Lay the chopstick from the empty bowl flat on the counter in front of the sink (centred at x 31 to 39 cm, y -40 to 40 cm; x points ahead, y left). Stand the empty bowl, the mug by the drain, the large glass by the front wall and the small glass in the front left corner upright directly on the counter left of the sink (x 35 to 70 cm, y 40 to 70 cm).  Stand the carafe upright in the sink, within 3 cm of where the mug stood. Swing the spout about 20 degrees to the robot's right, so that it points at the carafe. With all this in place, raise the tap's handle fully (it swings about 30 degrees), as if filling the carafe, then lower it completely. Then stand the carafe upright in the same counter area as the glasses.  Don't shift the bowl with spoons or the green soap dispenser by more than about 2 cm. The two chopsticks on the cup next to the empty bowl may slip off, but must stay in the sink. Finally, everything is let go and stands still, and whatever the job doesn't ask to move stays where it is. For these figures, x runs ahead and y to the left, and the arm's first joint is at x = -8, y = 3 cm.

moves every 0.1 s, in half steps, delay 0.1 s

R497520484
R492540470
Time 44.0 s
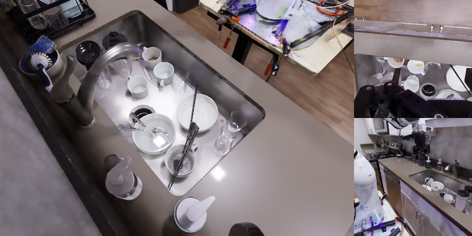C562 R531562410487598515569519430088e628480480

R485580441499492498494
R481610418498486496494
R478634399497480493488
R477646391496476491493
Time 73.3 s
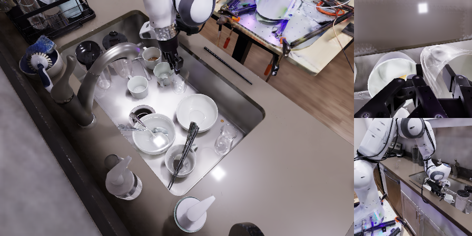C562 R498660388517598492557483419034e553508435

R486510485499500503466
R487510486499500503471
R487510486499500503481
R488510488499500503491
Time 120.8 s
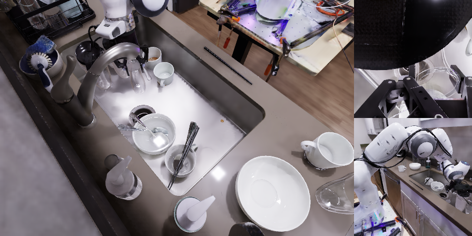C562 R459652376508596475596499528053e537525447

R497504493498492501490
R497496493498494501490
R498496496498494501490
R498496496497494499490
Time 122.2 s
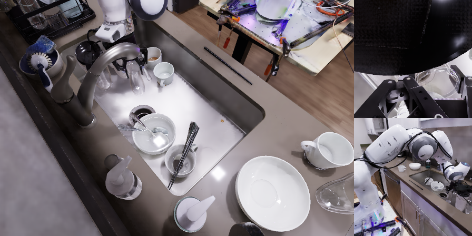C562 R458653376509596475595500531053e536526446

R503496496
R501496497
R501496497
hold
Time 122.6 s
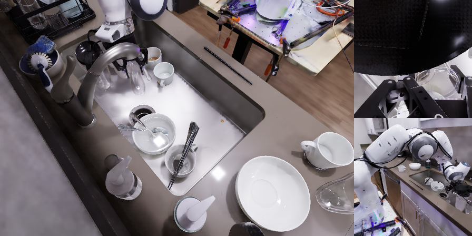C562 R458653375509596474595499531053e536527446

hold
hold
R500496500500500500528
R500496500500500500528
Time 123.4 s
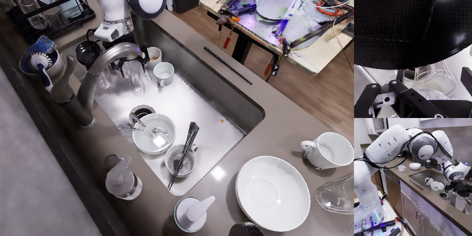C562 R457652375509596474595500531080e537525447

R499392529497514499500
R501352535492528497500
R525330530486554498500
R554322520482576495500
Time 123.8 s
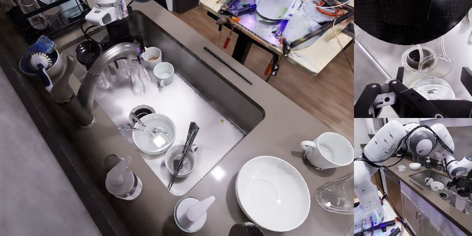C562 R454634376507594467598500521080e541516450

R577334503481590498500
R590350492480598501500
R593368471482602504500
R587378456482604509500
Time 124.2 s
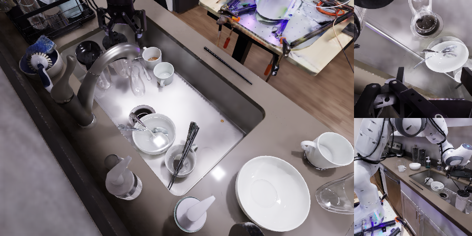C562 R460609370490588454597498477080e555499452

R574396438486596511500
R561410428488586512500
R540440454492562511500
R513476463495544509500
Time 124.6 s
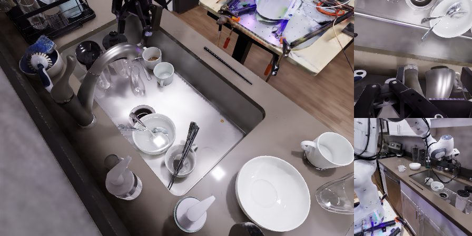C562 R469595356468584456580499440080e569490446

R489506468497532508500
R473534475498522505500
R467548474498514505500
R462540485498508505500
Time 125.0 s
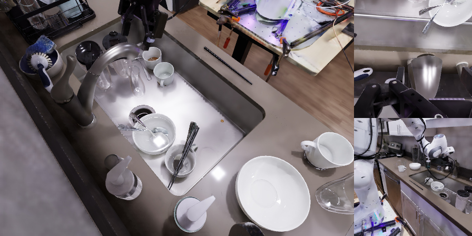C562 R470596352463583459572499431080e572490441

R459528498498506505500
R452512512498504505500
R448502525498504505500
R441500535500502504500
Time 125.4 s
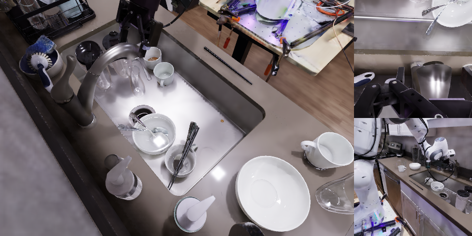C562 R466600353462583460571498429080e568492440

R440500538
R440504536
R436504533
R438504528
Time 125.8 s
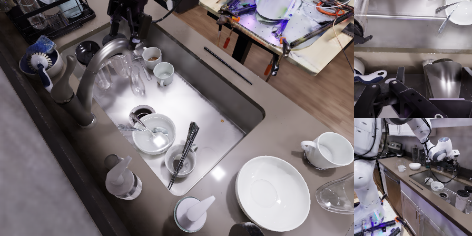C562 R458599360460583460570500429080e565493443

R440506522
R449506514
R457506507
R471506500
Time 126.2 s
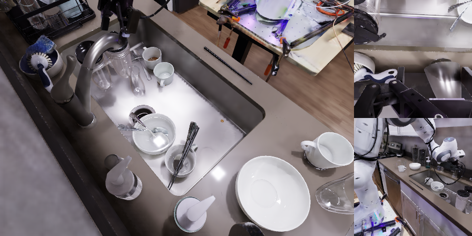C562 R451599364460583461570500429080e562495444

R482506495
R488506494
R492504493
R493504495
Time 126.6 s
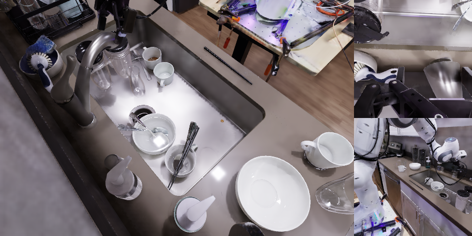C562 R449599364460583460570500429080e561496445

R493504495
R494504496
R495504498
R497502499
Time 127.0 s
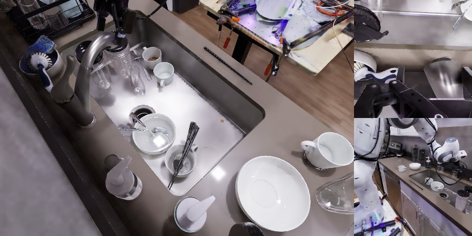C562 R449600364460583460571500429080e560496444

hold
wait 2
R510478511
R519458522
R531436518
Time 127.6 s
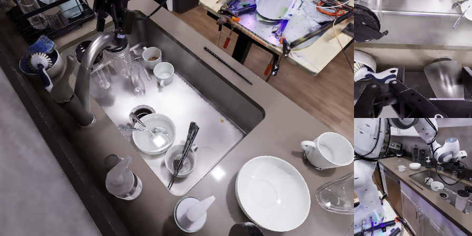C562 R448599364460582460571499429080e561496445

R544414512
R550402469495502507495
R556406431492502511495
R551424393482506518486
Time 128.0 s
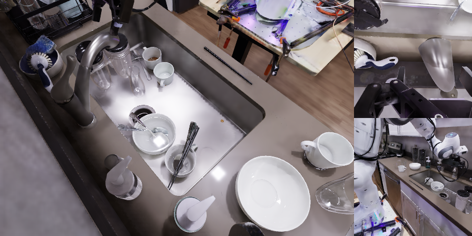C562 R450587360458580457572500430074e564493445

R539436368476508525489
R505452371474508528484
R471464381475508530492
R440490403477508526489
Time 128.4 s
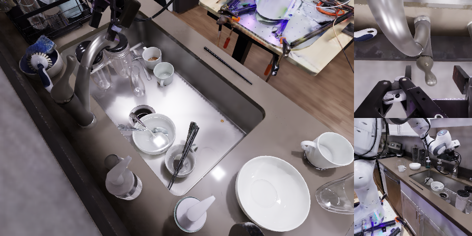C562 R455578342450570449571499429058e567493440

R417508416480506523495
R420526430487504515500
R427534440492504511500
R444526449495504507500
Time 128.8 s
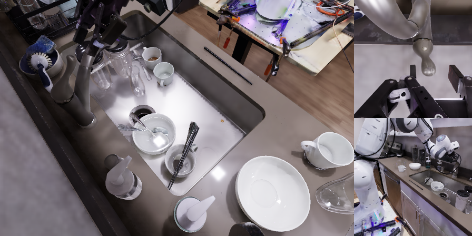C562 R445580331443561445569499428050e560502432

R460516455496502506500
R476504465496502506500
R485498474498500505500
R492494484
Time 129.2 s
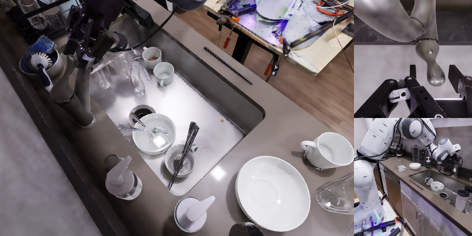C562 R440583327442559444569499428050e556508429

R498494486
R499494489
R502496490
R503498492
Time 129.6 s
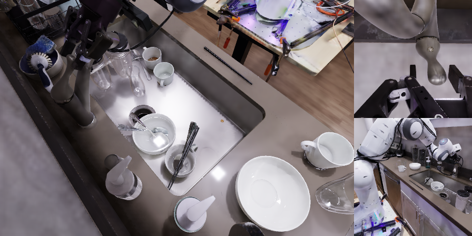C562 R440582326442559444569500428050e555509428

R502498495
hold
hold
hold
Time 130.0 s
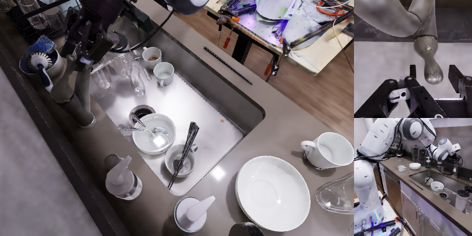C562 R440582325441558444569500428050e556509428

hold
R500500500500500500460
R499500498500500500460
R499500498500500500460
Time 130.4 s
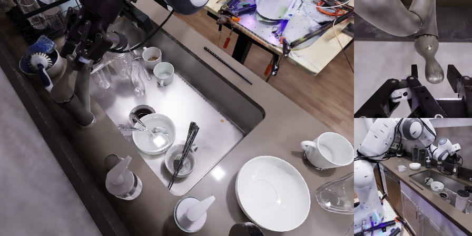C562 R440582325441558444569500427036e556510427

R499500498500500500464
R494496496500502500474
R489492492500502500474
R481484485500502500474
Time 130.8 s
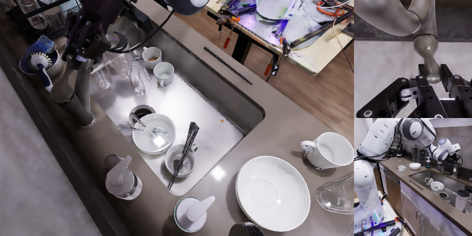C562 R440582325441558444569501427026e556510427

R473478475
R465474468
R458472463
R457476461
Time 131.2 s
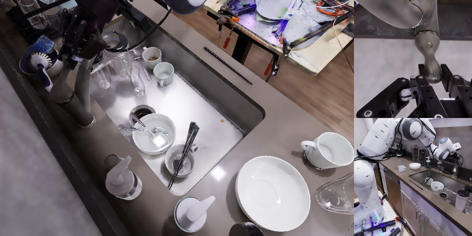C562 R438580323440559445568501427027e556510426

R458480458
R461484461
R464488462
R470492466
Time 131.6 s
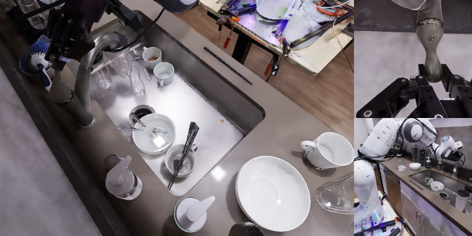C562 R433578320440559445568501427027e555514424

R474496468
R478498473
R480500476
R483502479
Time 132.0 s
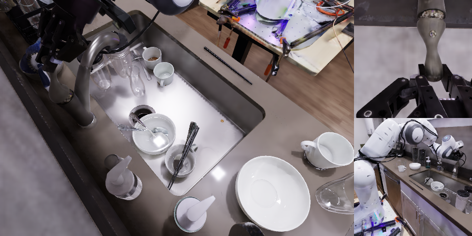C562 R431577318440558445568501427027e553517422

R486504480
R487504482
R488506484
R490506483
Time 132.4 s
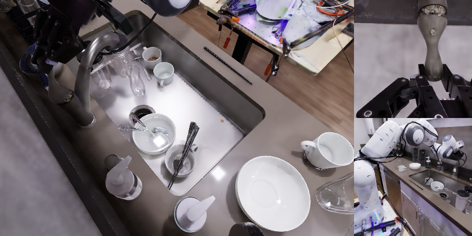C562 R430576317440558445568501427027e553518421

R487506482
R486506480
R483506479
R483506479
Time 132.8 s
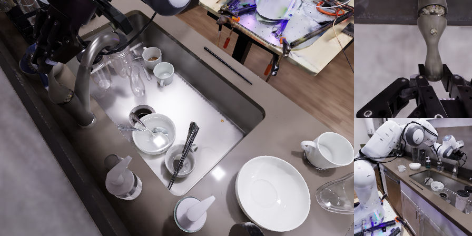C562 R430576317440558445568501427027e553518421

R483506479
R483506479
R483506479
R483506479
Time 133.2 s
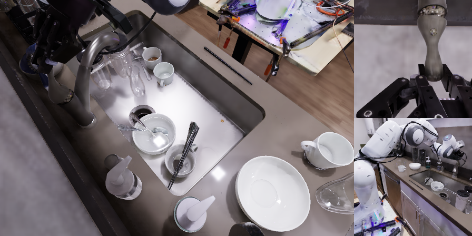C562 R430576317440559445568501427027e553518421

R483506479
R483506479
R483506479
R497506490
R512508501
R527512514
R539516526
R550524536
R562532546
R566538550503496492490
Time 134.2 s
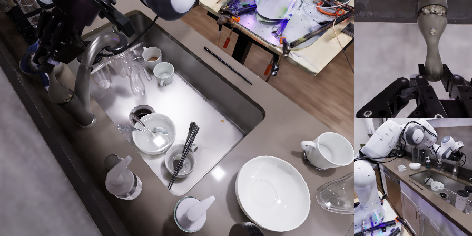C562 R431576317437554444567501426027e553517422

R568542554506496490490
R565546553508496489490
R563550552510496489490
R559550549511496490490
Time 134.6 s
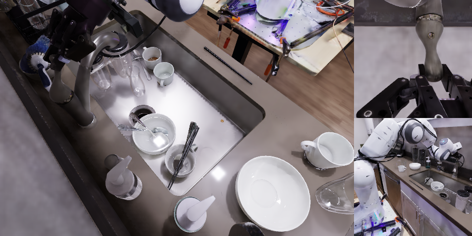C562 R434578320437552443567500426027e554514424

R557550548511496490490
R551552546511496490490
R549552545511496490490
R545552543511496490490
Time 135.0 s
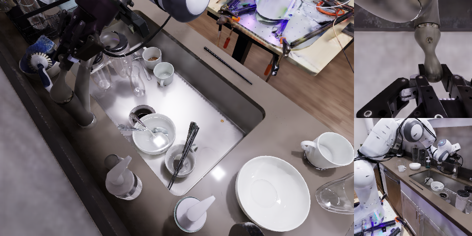C562 R438580322437552443567500426027e555512425

R542552542511496490490
R542552542511496490490
R540554541511496490490
R537552540511496490490
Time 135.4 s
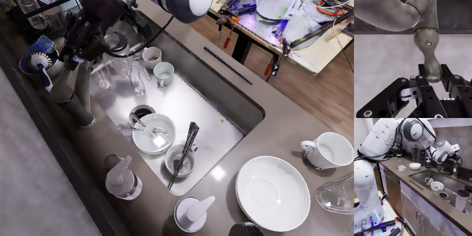C562 R439581323437552443567499426027e555511426

R536548538511496490490
R533546535511496490490
R530546534511496490490
R530544534511496490490
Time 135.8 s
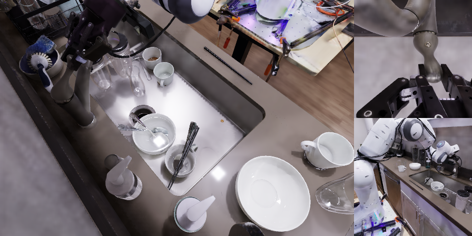C562 R440582324437552442567499426027e555511426

R530544534511496490490
R530544534511496490490
R529544533511496490490
R531548536511496490490
R533552537512496492490
R536556538512496492490
R538560542514496491490
R538560542514496491490
R538560542513496489490
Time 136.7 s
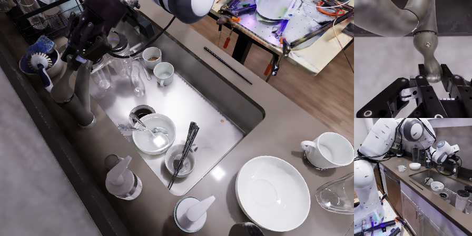C562 R440582324437552442567499426027e555511427

R538560542513496489490
R538560542513496489490
R538560542514496491490
R538560542514496491490
R538560542514496491490
R538560542514496491490
R525538528513496489490
R512514516513496489490
R508510512513496489524
R503506510514496491524
R503504510510496493523
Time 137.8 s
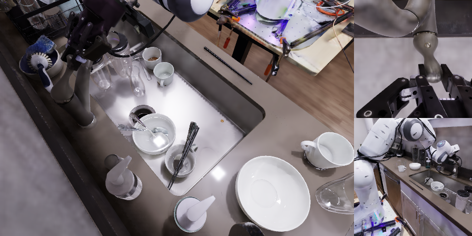C562 R440582324438554443567499426031e555511427

R504498509509496496515
R524480522507496497505
R540466536507496497500
R570452573507496497500
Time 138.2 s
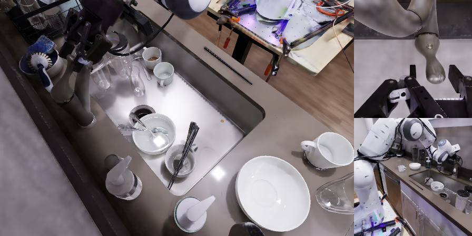C562 R439581325439555443567499426050e556508429

R598446606507496497500
R617474646510498493500
R627506672514500493500
R621556682523508487508
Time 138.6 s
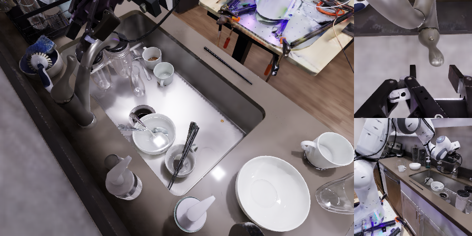C562 R447575338439556444566497425050e561499436

R614590681528514480508
R600622656532522474512
R585636639529528468506
R573652614529530464511
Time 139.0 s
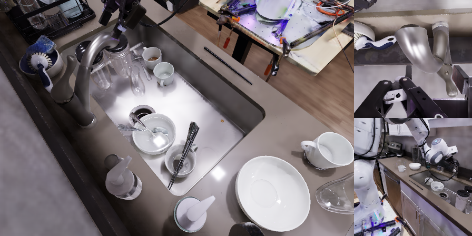C562 R455588358440566456560500420062e568493440

R565662598528532462507
R549668583525532464513
R535674572521532465507
R517666558517526470508
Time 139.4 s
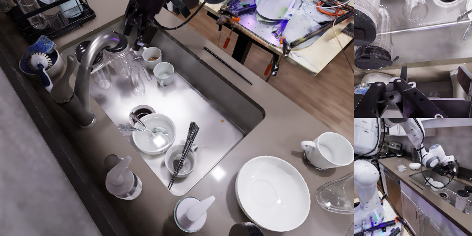C562 R464614373449582477546503411078e572496428

R502654546512522474500
R488620526507514483500
R481594511503510488500
R486560502500506491500
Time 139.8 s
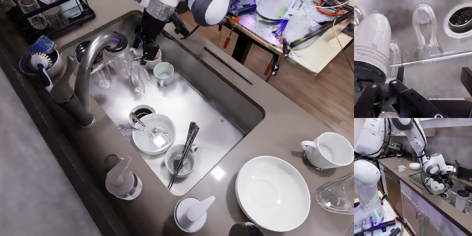C562 R463634378454587486539506408079e568504420

R495536498497504493500
R502518499497504493500
R508510498497504493500
R512506501497504493500
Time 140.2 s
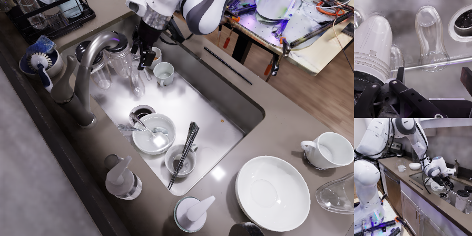C562 R460637378453588487539507408079e565508418

R512508503496504491500
R512508503497502493500
R508504503
R506500504
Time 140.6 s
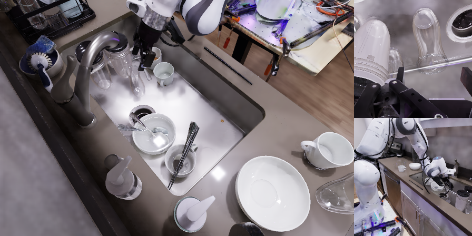C562 R461638378455588486536504407079e565508419

R504496503
R504494500
R504494500
R504494500
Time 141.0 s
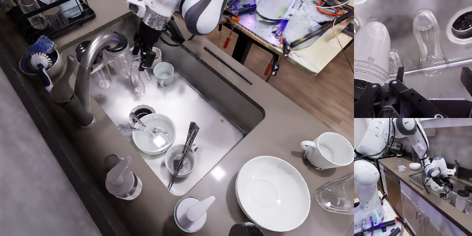C562 R462638378456589486537504407079e564508419

R503496501
R504498503
R504500503
R504502505
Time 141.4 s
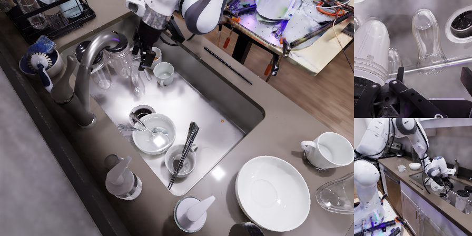C562 R462638378456589486537503407079e564507420

R504502505
R504502505
R504500503
hold
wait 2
